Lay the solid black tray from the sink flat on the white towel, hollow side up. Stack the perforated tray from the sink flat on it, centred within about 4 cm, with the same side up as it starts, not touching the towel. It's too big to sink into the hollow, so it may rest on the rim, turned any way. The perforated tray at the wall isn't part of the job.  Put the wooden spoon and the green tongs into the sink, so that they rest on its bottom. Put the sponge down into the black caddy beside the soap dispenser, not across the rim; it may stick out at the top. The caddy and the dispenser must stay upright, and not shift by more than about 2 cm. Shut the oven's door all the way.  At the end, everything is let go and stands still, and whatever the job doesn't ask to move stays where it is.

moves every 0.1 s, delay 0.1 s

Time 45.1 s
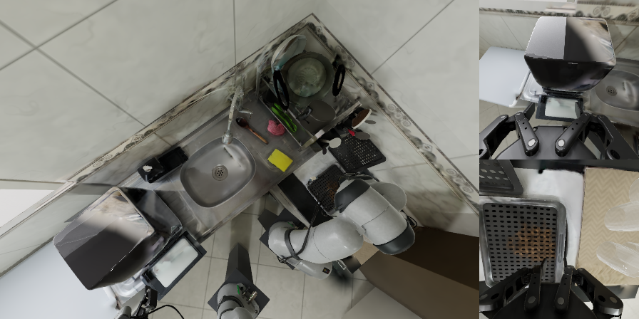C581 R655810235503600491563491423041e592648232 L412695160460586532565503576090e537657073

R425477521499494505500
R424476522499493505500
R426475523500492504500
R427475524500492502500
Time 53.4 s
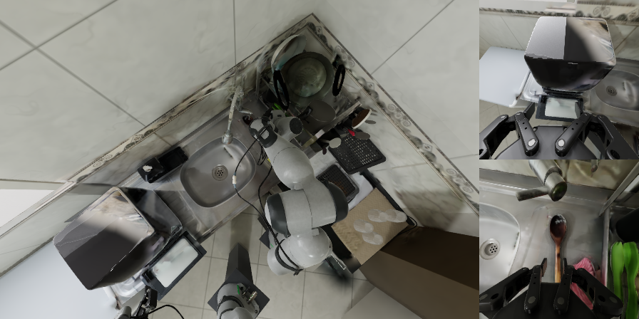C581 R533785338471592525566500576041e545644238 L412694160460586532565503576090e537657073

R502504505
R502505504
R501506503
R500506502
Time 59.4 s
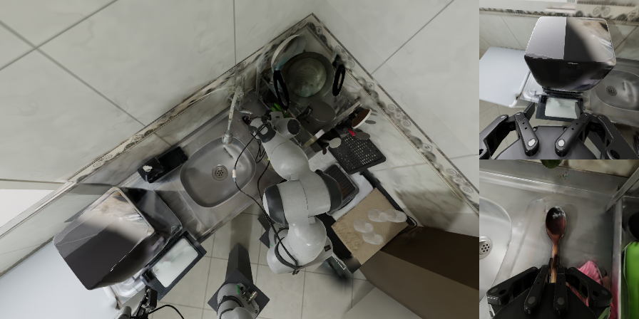C581 R533793339471592525564500577013e544649244 L412694160460586532565503576090e537657073

R496467476499504499490
R490468463499507497490
R482470445499511496490
R477472433499513494490
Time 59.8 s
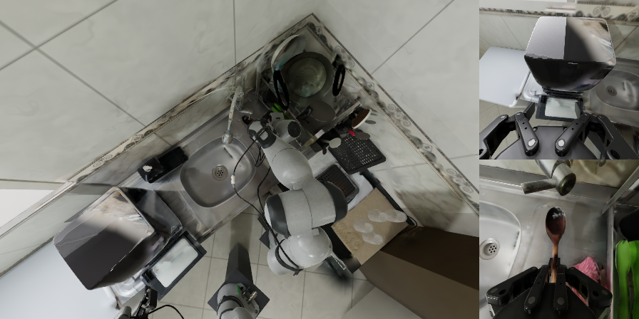C581 R531785334473592527567498574013e544643236 L412694160460586532565503576090e537657073

R475475431499513495490
R475477434500512495490
R477482443501511497490
R479486452501511498490
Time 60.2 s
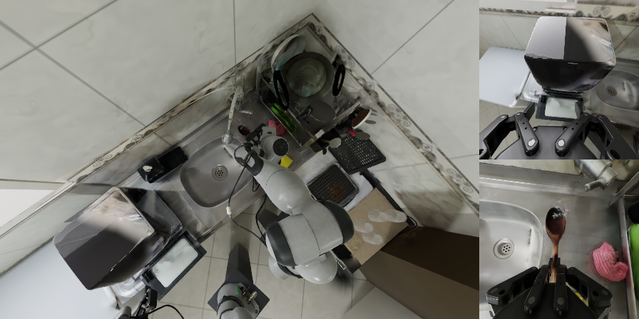C581 R523780315482594529575494566013e544636222 L412694160460586532565503576090e537657073

R479492461501509500490
R479495468501509501490
R476499473501508501490
R474501476501508501490
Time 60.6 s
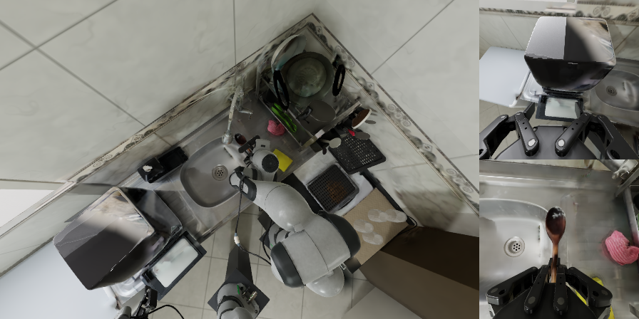C581 R517779301486594531580492559013e545633213 L412694160460586532565503576090e537657073

R465509473501508502490
R456515470501509503490
R446526471501509504490
R442536474501509504490
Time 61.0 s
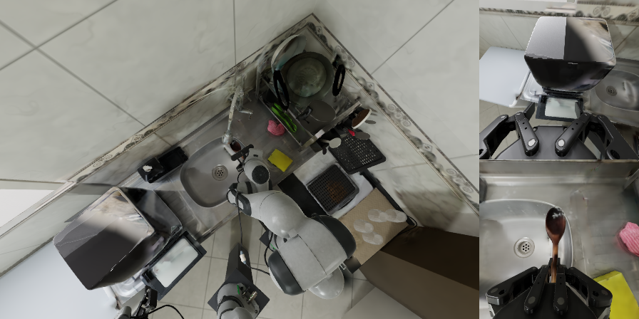C581 R506781291486594532584494553013e541633212 L412694160460586532565503576090e537657073

R443548479500509504490
R446556482500509503490
R453559490499508503490
R456559496500507503490
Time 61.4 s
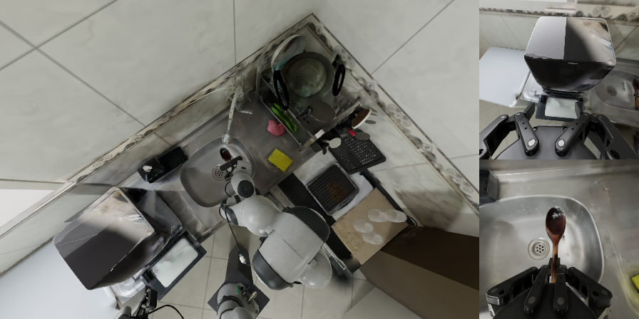C581 R491791280485593534588497548013e530638216 L412694160460586532565503576090e537657073

R465559503500506503490
R472560507499505503490
R479559509499504503490
R483557511499504503490
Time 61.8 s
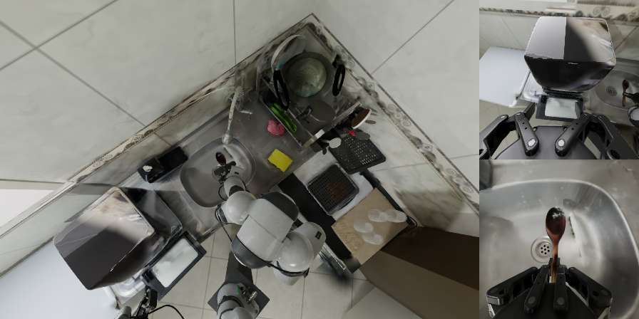C581 R484805277485593535589497545013e516649225 L412694160460586532565503576090e537657073

R486548510499503503490
R486539508499503503490
R486530506498502503490
R485524504498502504490
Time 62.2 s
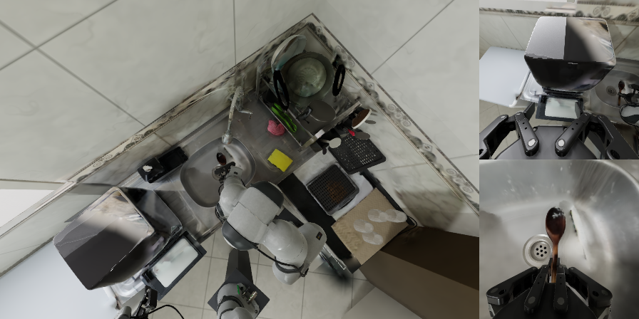C581 R484816279487593536590496543013e510659233 L412694160460586532565503576090e537657073

R486519503498502504490
R487517503499502504490e492517510
R488515503499502504490
R489514503499502503490
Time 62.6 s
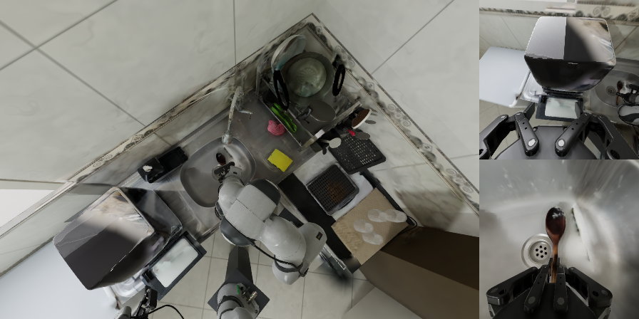C581 R482819279486593535590497543013e508662234 L412694160460586532565503576090e537657073

R491513503499501503490
R490512503499501503490
R490511503499501503490
R491511503499502503490
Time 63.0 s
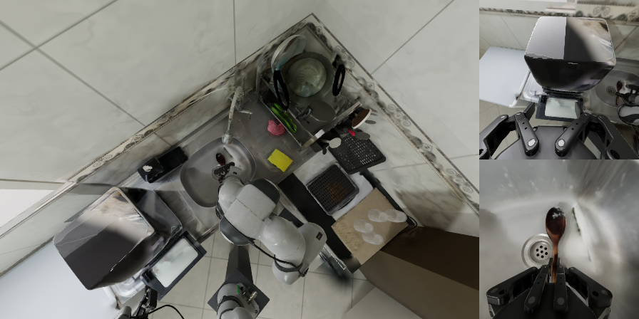C581 R482820279485592535590498544013e508663235 L412694160460586532565503576090e537657073

R493510503
R496508503
R498505502
R499502501
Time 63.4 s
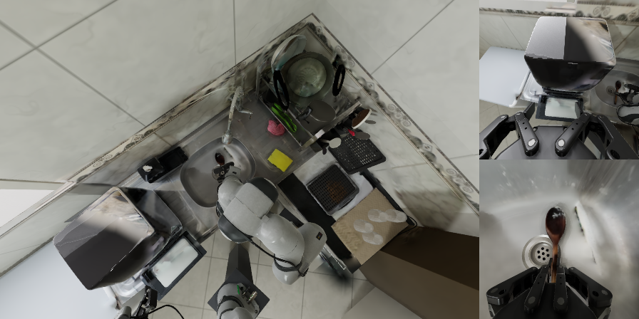C581 R480822280484592535591500542013e507665236 L412694160460586532565503576090e537657073

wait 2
R501499498
R501499498
R501499498
R501499498
R501499498
R501499498
R500499498
R500499498499499500523
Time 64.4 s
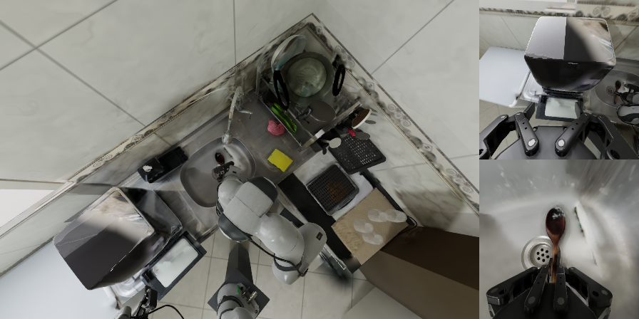C581 R480823280484592535591500542013e507666237 L412694160460586532565503576090e537657073

R500499498499499499523
R501499498499500499523
R501499498499500499513
R501498499
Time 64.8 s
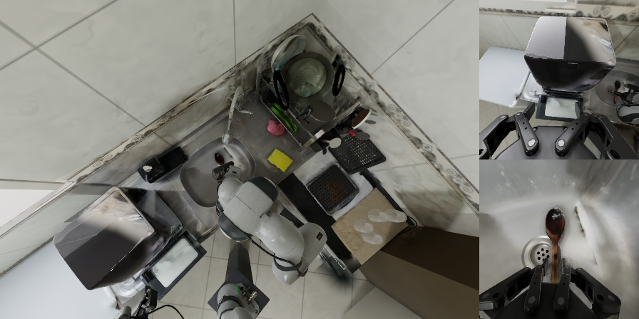C581 R480823280484592535591500542036e507666237 L412694160460586532565503576090e537657073

R501498499
R500497500
R500497500
R500497500
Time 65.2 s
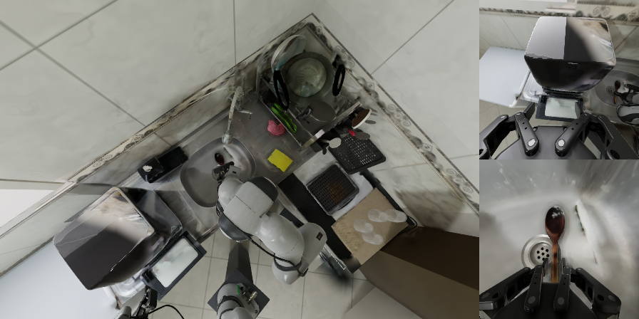C581 R480823280484593534591500542036e507666237 L412694160460586532565503576090e537657073

R500496501
R500496501
R500497501
R501498500
hold
R502500499
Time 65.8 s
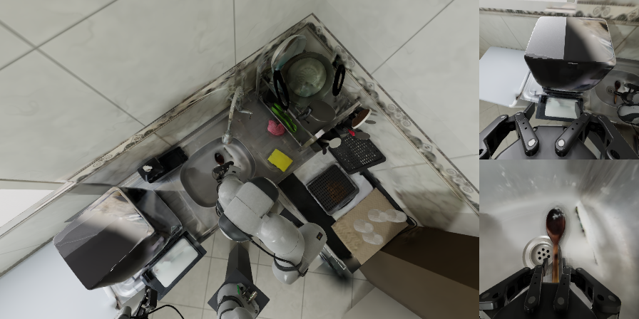C581 R479823280484593534591501542036e507665236 L412694160460586532565503576090e537657073

R502500499
hold
hold
hold
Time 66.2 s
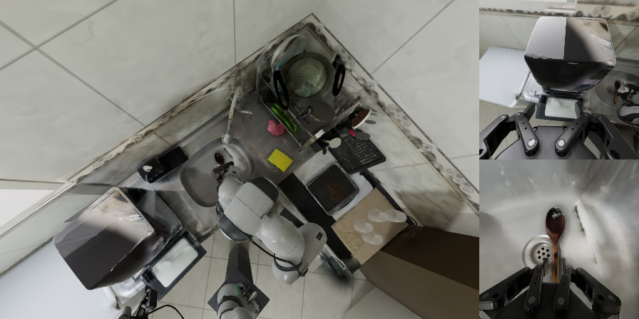C581 R480823279484593534591500542036e507665236 L412694160460586532565503576090e537657073

hold
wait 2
R501494501
R501487501
R502474500
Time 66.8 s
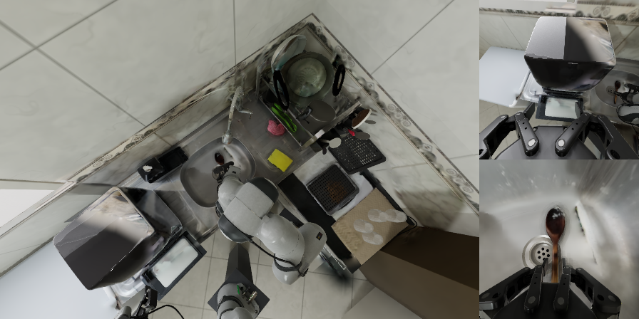C581 R480822280484593534591500542036e507664236 L412694160460586532565503576090e537657073

R502462499499499500500
R508450497495497498494
R514442495492495496494
R522437495490493494488
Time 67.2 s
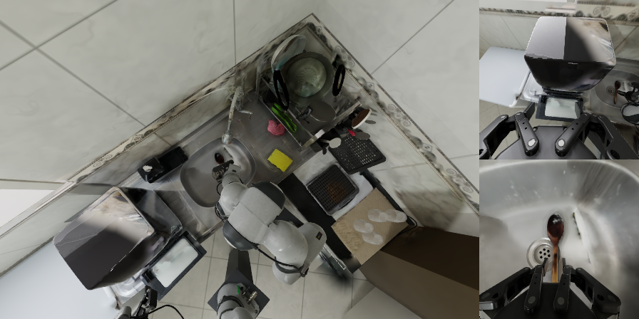C581 R481813280485594532590499543033e512656230 L412694160460586532565503576090e537657073

R527435495490491493493
R530443497492491493490
R530453499494491493495
R530464502497491493500
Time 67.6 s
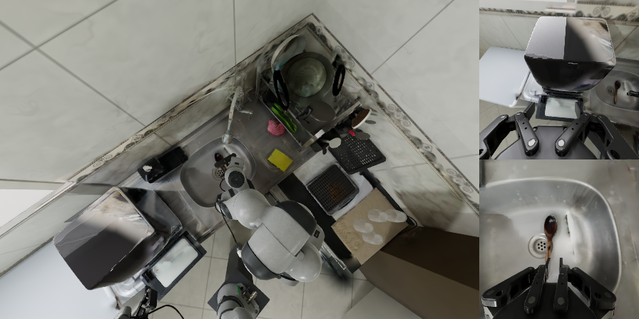C581 R489796280491597521586497550022e526640217 L412694160460586532565503576090e537657073

R532473507499491492500
R534478512501493491500
R533479515503495492500
R533479518504496492500
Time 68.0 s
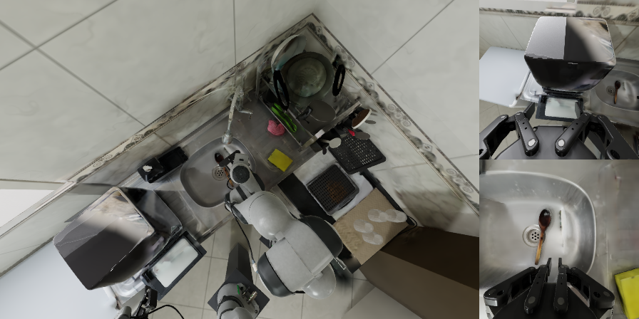C581 R501788281498598518580491559020e537633210 L412694160460586532565503576090e537657073

R533478520504495493500
R539475527505495492500
R544472534506494491500
R551469547508495489500
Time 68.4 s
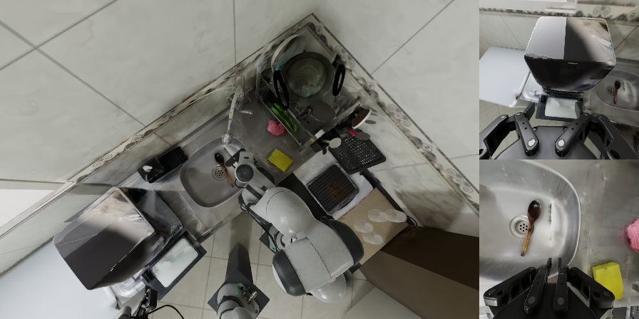C581 R513784283507598520574482565020e547631210 L412694160460586532565503576090e537657073

R556466559509495487500
R557466572510497485500
R557468579510498484500
R554472586510498483500
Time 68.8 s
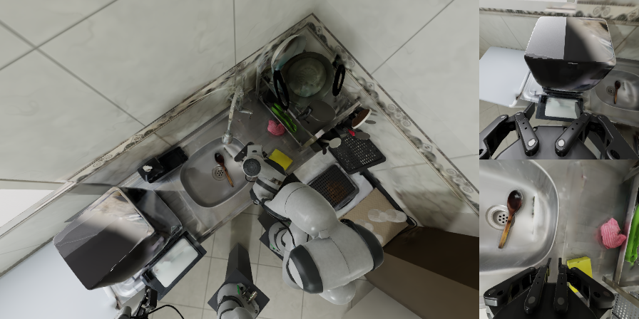C581 R528778293516596523568472568020e556631210 L412694160460586532565503576090e537657073

R553477592510499481500
R552483595510500479500
R550488596510500478500
R543493591509500479500
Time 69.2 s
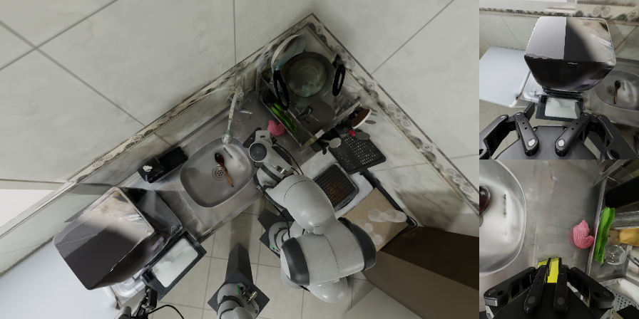C581 R542771312526592528565462566020e550632213 L412694160460586532565503576090e537657073

R537498585508499481500
R533503578507499484500
R531507574506499486500
R528508566505499489500
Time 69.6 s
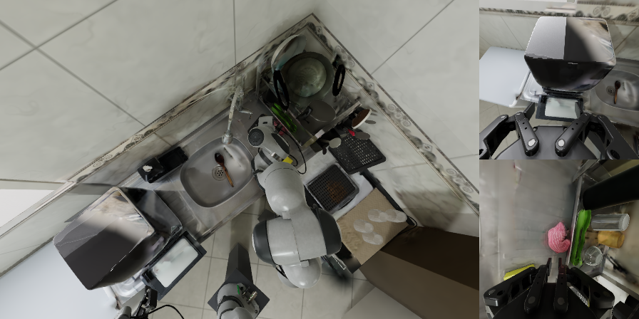C581 R553770329540587531560450563020e534638221 L412694160460586532565503576090e537657073

R525509559504498491500
R523508551504497493500
R522508545504497495500
R519507539503497496500
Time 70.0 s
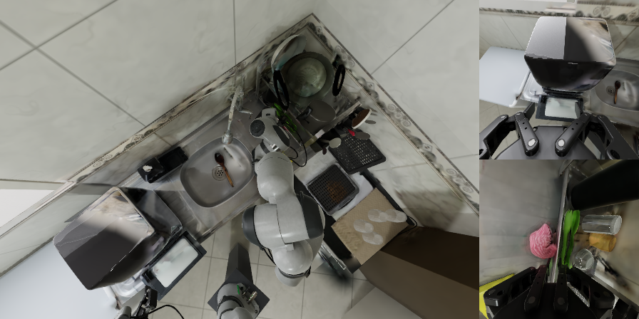C581 R560772340545584531558446561020e528644229 L412694160460586532565503576090e537657073

R516506535503497497500
R510505531503497497500
R505504527503497497500
R502504524503497497500
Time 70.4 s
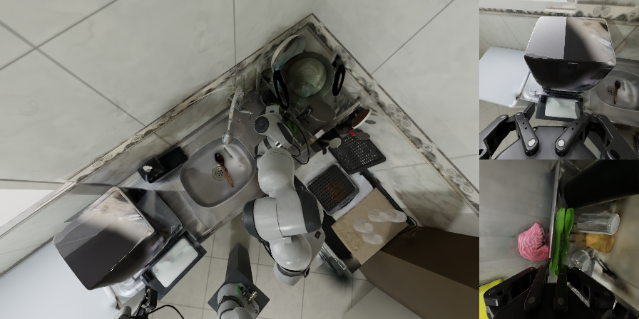C581 R564773344545583532558445561020e528646233 L412694160460586532565503576090e537657073

R501504523502497497500
R501504522502497497500
R502503522502497497500
R503504520502497497500
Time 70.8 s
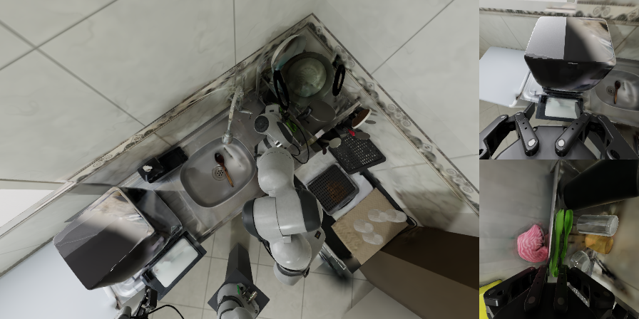C581 R564773345545583533557445561020e528647234 L412694160460586532565503576090e537657073

R504505514501498497500
R503505507
R501503502
hold
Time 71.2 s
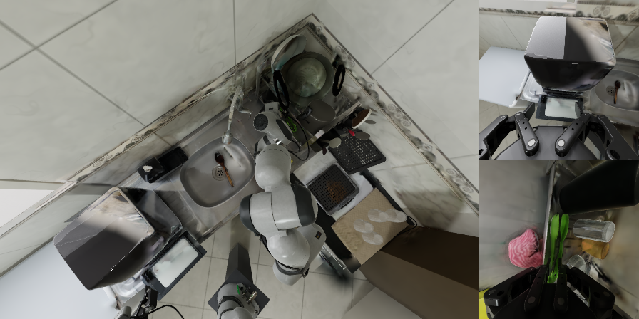C581 R565774350547581535554443561020e526650237 L412694160460586532565503576090e537657073

R499498498
R499497497
R499497497
R499497497
R499497497
R499497497
R499497497
R499497497
R500498496
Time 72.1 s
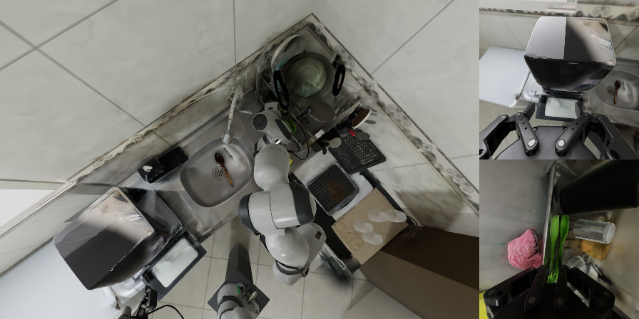C581 R565775351547581535554442561020e526651237 L412694160460586532565503576090e537657073

R500499496
R501500495
R501501495
R501501496
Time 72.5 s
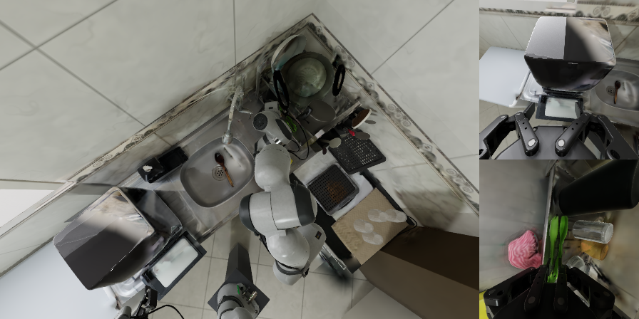C581 R564774350547581535554442561020e526650237 L412694160460586532565503576090e537657073

R501501497
hold
hold
hold
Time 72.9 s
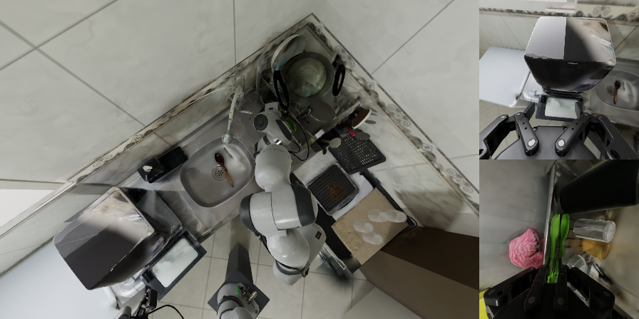C581 R565775349546582534555443561020e526650237 L412694160460586532565503576090e537657073

hold
R502504502
R505509504
R508513506
R509517508
R509519510
R508520512
R507520513
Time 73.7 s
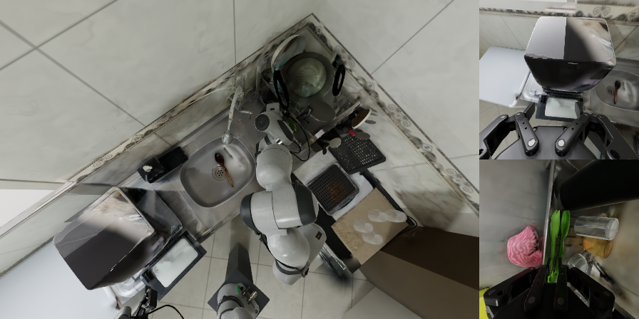C581 R567776349547582533555444561020e527650237 L412694160460586532565503576090e537657073

R506520514
R505519515
R505518516
R505517517
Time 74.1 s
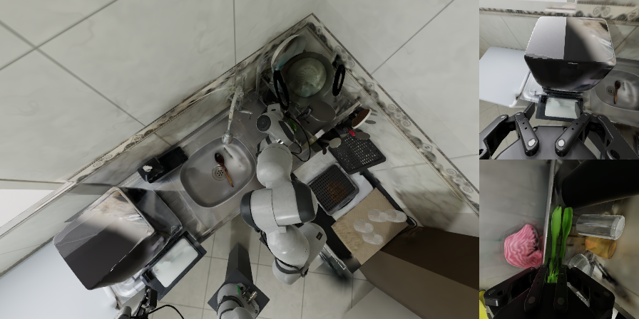C581 R568779349546582533555444562020e527652239 L412694160460586532565503576090e537657073

R504515517
R503513517
R502512516
R501511516
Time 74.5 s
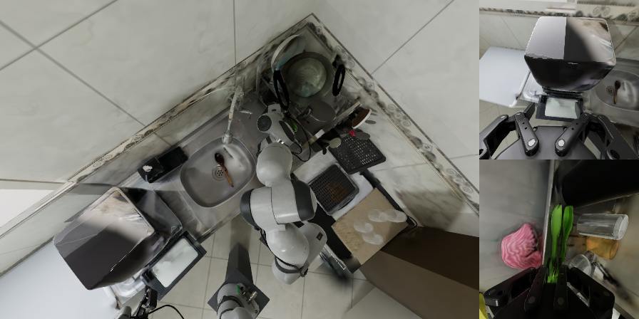C581 R569780349546582533555444562020e527653240 L412694160460586532565503576090e537657073

R502511513
R503509509
R502507504501500499481
R501503501500500500481
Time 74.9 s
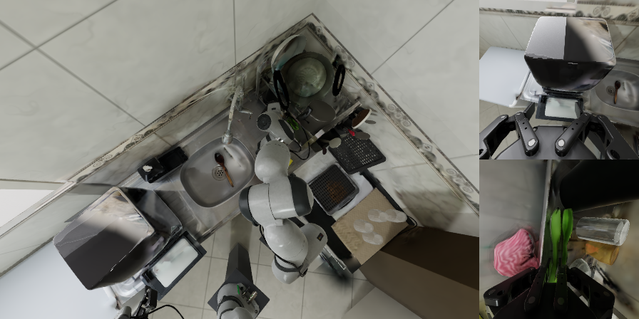C581 R569782353546581535555443561019e526656243 L412694160460586532565503576090e537657073

R500499499500500500481
R499497498
R499496497
R499496497
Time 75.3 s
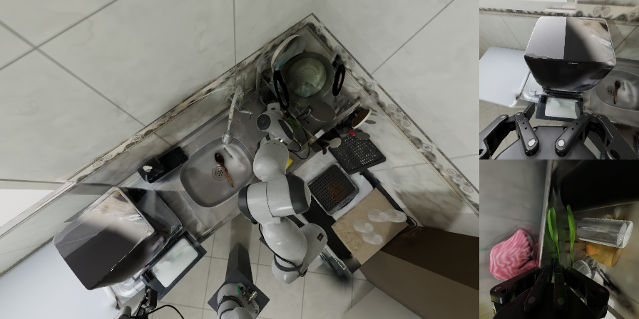C581 R569783354547581535554442561005e525657244 L412694160460586532565503576090e537657073

R499496497
R499496497
R499496497
R499496497
R500497497
R500498496
R501499496
R501500495
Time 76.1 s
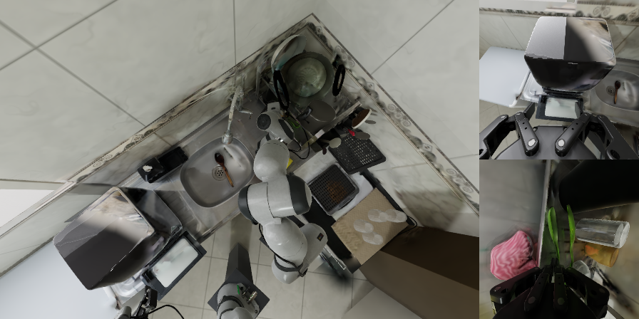C581 R569782354546581535554442561004e525657244 L412694160460586532565503576090e537657073

R501501495
R500501496
R500500497
hold
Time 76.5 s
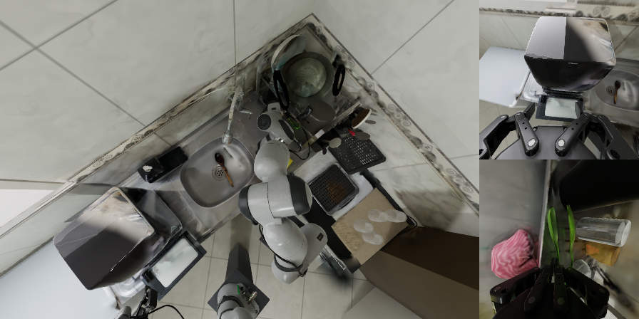C581 R569783353546581535555443561004e525656243 L412694160460586532565503576090e537657073

hold
hold
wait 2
R500494498502500498496
R499489496503500497496
